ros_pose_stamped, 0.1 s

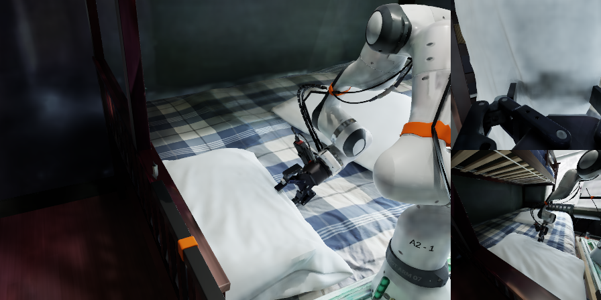R 438 57 108, 2 88 -48, -5 -48 -88, 88. Camera -380 644 856, 78 -37 -50, -43 -90 0
pose: {position: {x: 0.4377, y: 0.0567, z: 0.1080}, orientation: {x: -0.860, y: 0.027, z: 0.002, w: 0.510}}
gripper: {position: 0.0880}

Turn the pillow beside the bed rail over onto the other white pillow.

pose: {position: {x: 0.4362, y: 0.0761, z: 0.1079}, orientation: {x: -0.856, y: 0.026, z: -0.002, w: 0.517}}
